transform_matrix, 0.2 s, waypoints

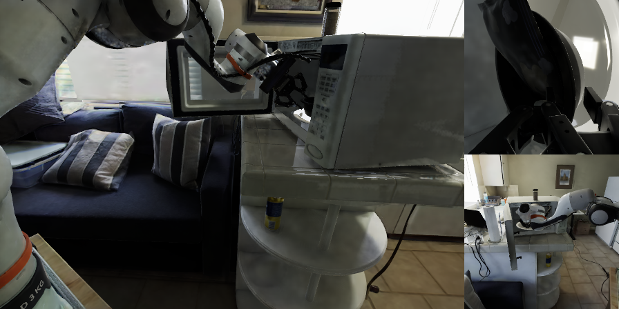R 867 -110 687, 45 -67 -60, -34 49 -80, 36. Camera 22 -376 863, 75 51 -43, 58 -82 3
matrix: -0.827 -0.342 0.445 0.867 -0.562 0.491 -0.666 -0.110 0.009 -0.801 -0.599 0.687; gripper: 0.036

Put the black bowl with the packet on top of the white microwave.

matrix: -0.831 -0.338 0.441 0.869 -0.556 0.493 -0.669 -0.109 0.009 -0.802 -0.598 0.689; gripper: 0.000
